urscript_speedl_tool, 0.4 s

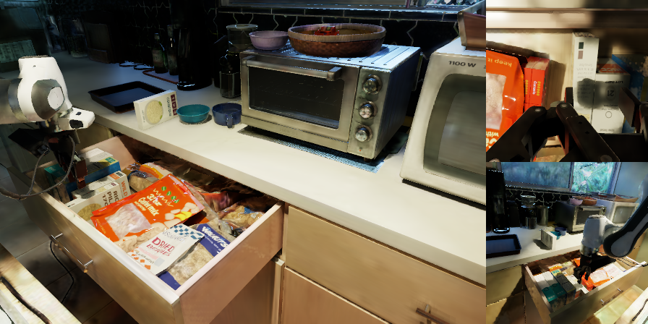R -487 483 770, 0 100 0, -77 0 63, 50. Camera 673, -1 49 87, 100 3 0

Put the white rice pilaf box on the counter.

speedl(in_tool([0.001, 0.000, 0.000, 0.00, 0.00, 0.00]), a=5)
rq_move(110)
